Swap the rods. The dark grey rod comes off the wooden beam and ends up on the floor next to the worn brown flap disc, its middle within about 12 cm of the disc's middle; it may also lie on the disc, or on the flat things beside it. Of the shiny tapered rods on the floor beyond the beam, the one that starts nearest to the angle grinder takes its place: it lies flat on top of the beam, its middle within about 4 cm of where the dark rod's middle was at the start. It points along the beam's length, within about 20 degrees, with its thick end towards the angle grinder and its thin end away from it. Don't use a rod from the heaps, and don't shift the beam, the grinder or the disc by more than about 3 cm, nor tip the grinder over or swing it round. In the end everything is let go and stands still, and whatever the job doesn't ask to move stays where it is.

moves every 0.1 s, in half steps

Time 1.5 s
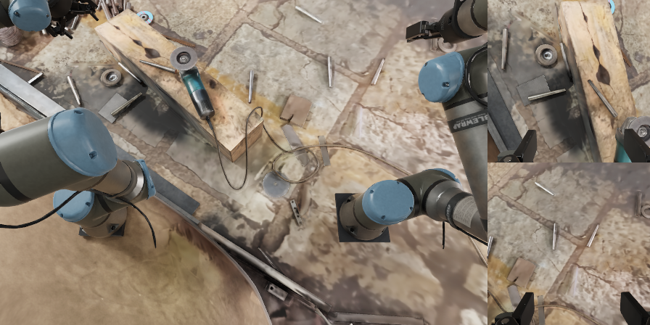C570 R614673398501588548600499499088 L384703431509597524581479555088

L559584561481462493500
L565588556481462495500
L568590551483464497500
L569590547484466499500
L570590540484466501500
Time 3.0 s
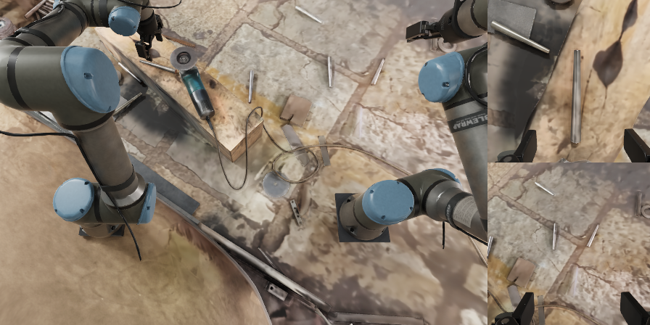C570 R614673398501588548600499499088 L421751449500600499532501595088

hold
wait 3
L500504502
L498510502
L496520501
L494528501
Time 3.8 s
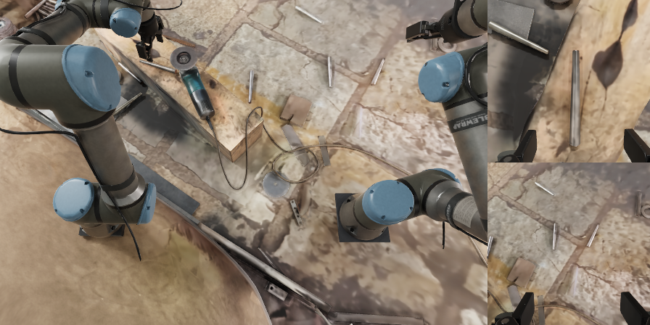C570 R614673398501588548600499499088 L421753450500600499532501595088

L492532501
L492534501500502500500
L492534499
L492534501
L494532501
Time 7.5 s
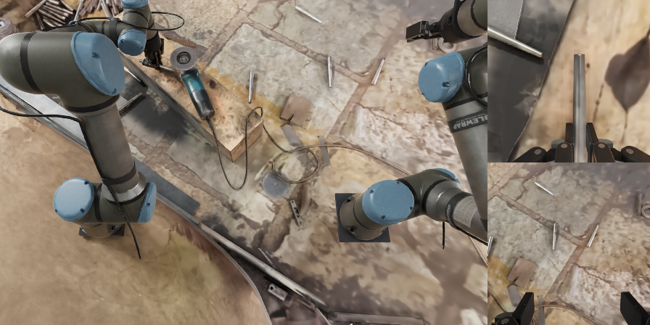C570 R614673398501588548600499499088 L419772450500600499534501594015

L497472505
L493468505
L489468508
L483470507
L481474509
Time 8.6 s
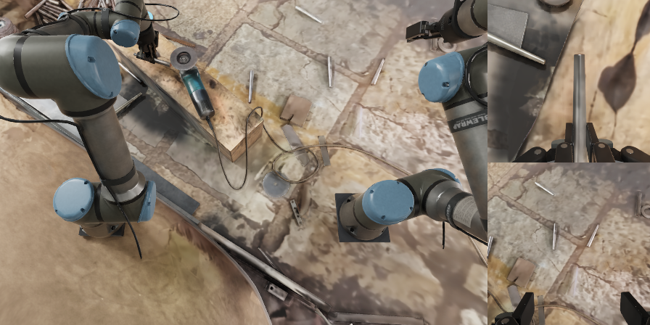C570 R614673398501588548600499499088 L415764451500600499534501594015

hold
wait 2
L480500503
L430500508
L360500512500502500490
L300500507500504500490
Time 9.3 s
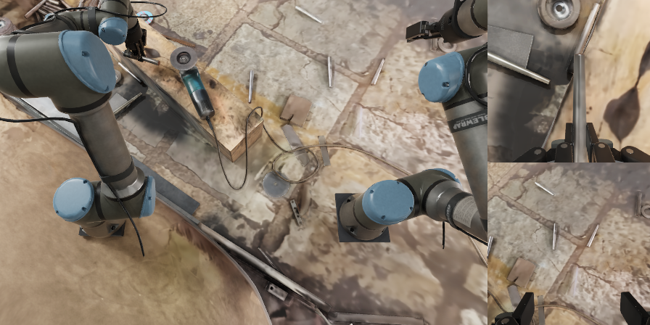C570 R614673398501588548600499499088 L399764453500600500535500594015

L267502492500506500490
L260502475500506500490
L280502462
L322502458500504500490
L387502467
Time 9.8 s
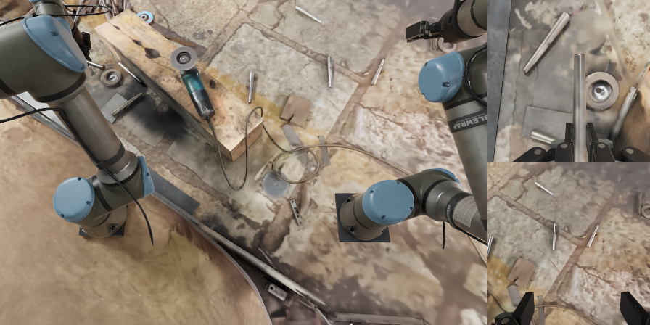C570 R614673398501588548600499499088 L351764447500600500538500592015

L448502483
L487500494
hold
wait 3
L496518501498506500490
L487558506500518500490
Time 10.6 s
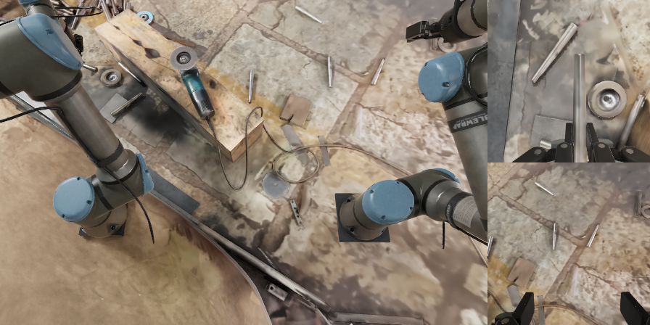C570 R614673398501588548600499499088 L347765446499600500541501591015

L475610510500534500490
L471650507500546498490
L474660501498550498490
L479644494498544500490
L486598492500530500490
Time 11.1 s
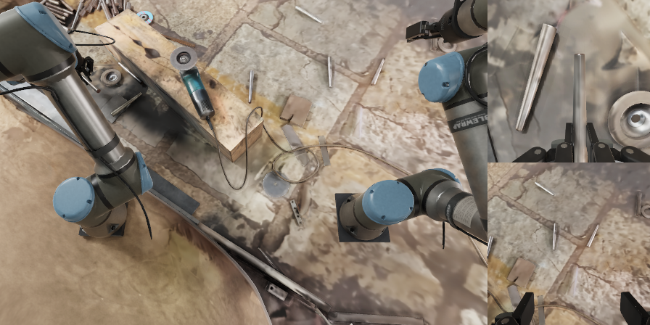C570 R614673398501588548600499499088 L341796447500600500569501573015

L495548495500514500490
L500514498
L502504500
hold
hold
L502508500
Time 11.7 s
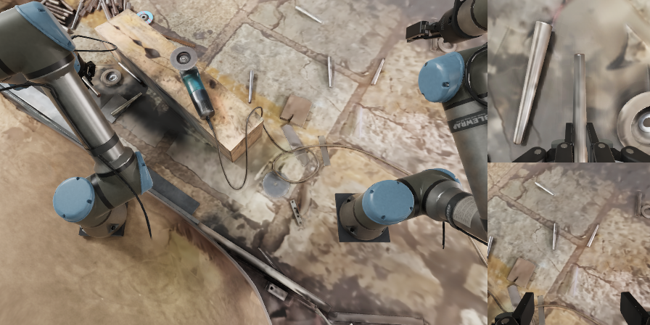C570 R614673398501588548600499499088 L341800446500600500571500570015

L502512500
L500520500
L500524500
L500524500
L500520500
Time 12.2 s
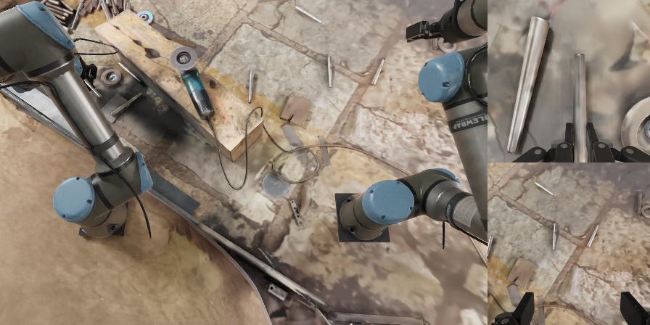C570 R614673398501588548600499499088 L341803446500600500571501570015

L500516500
L500514500
L500508500
hold
L500500500500500500515
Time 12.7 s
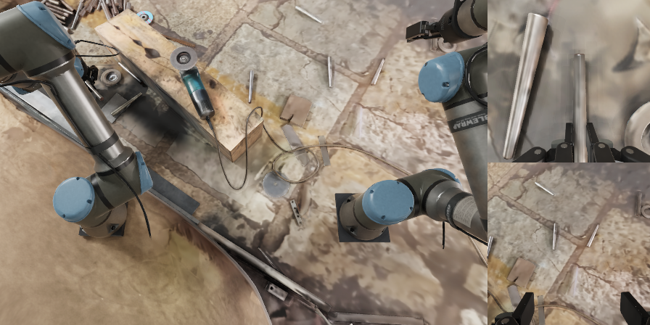C570 R614673398501588548600499499088 L341806446500600500571501570015

L500500500500500500515
L500500500500500500515
L500500500500500500507
hold
hold
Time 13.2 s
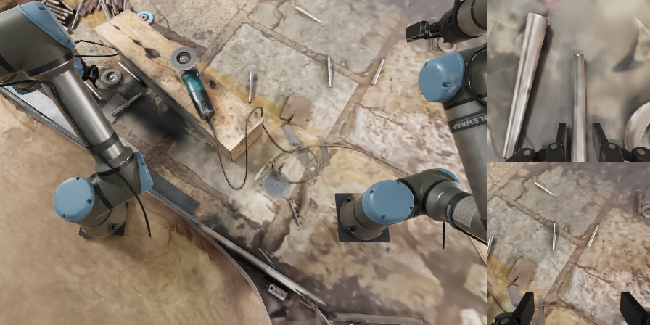C570 R614673398501588548600499499088 L341806446500600500571501570030

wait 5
L500494500
L500488500
L500478500500500500510
L500470500500500500510
L500468500500500500540
L500468500500500500540
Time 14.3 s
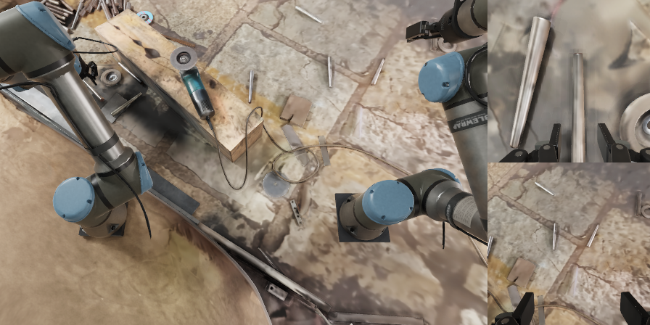C570 R614673398501588548600499499088 L341801446500600499571501570047

L498468502500500500540
L498466502500500500535
L498478502500500500523
L500488502502500500511
L500496502
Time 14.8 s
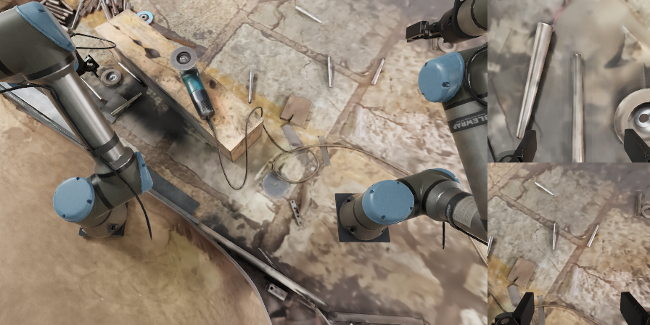C570 R614673398501588548600499499088 L341797446500600499571500570088

L500498500
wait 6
L502496502500502500500
L511488506500508500500
L524474510500518500500
L539458515500530502500
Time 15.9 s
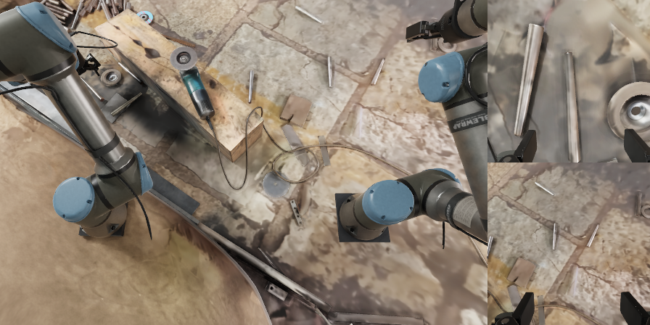C570 R614673398501588548600499499088 L344794447500600500576500565088

L552444517500540502500
L564432519500548500500
L576422519500554500500
L588412517502562500500
L600404513502568500500
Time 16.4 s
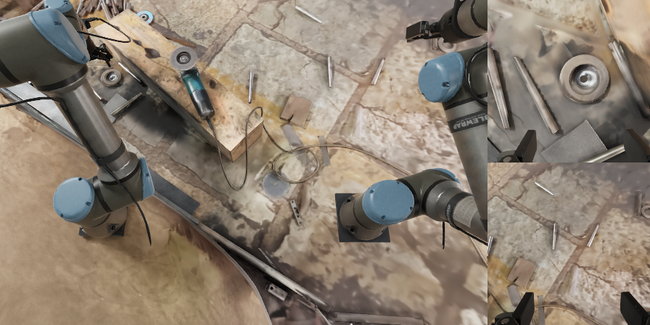C570 R614673398501588548600499499088 L358779450500600500594500534088

L607396506502574500500
L615390498500578500500
L620384487500580500500
L622382479500582500500
L624380468502584500500
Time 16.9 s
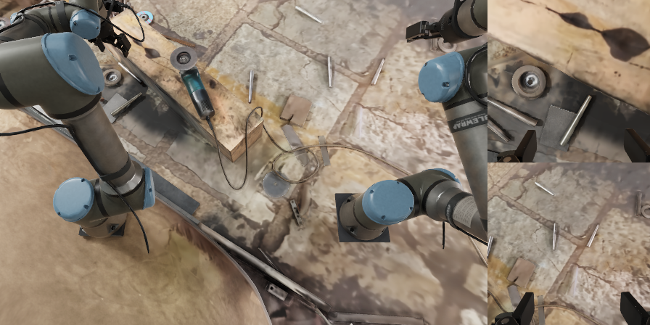C570 R614673398501588548600499499088 L384754449501600500596499473088

L625382458502586502500
L621382446500586502500
L616386435500586502500
L609390428500584500500
L602396421500580500500
